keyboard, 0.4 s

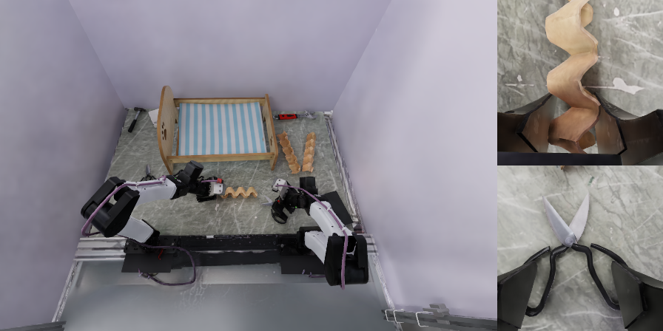R 194 955 367, -62 72 31, 45 1 89, 86. L -95 951 411, 71 69 14, 1 18 -98, 42. Camera 974, 5 86 51, 100 -6 0

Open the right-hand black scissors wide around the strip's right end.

R> a10 w5 e1 L> x2
